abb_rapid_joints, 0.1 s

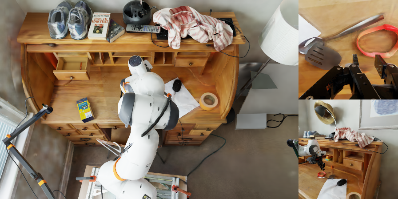R joints -24 34 27 -113 -39 154 31, 667 37 93, 24 -2 -97, 3 100 -2, 34. Camera -31 -91 1218, 45 5 -89, 11 -99 0
MoveAbsJ [-24.1,34.0,27.3,-112.5,-38.5,154.3,31.2], vmax, fine, tool0;
g_MoveTo 34.0;

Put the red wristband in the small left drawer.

MoveAbsJ [-25.5,36.1,28.1,-110.5,-37.1,153.2,28.6], vmax, fine, tool0;
g_MoveTo 33.6;
